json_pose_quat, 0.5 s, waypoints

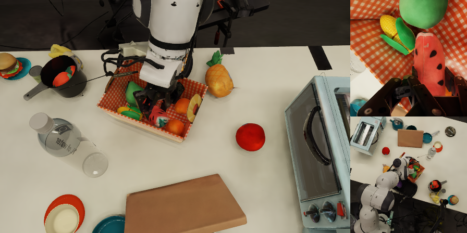R 509 -313 66, 15 -30 -94, -7 95 -31, 43. Camera 806 -366 631, -42 16 -89, 38 92 -2
{"arm": {"position": [0.509, -0.313, 0.066], "rotation": [0.069, -0.049, 0.984, -0.156], "gripper": 0.043}}

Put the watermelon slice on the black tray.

{"arm": {"position": [0.444, -0.287, 0.176], "rotation": [-0.005, -0.071, 0.984, -0.161], "gripper": 0.004}}
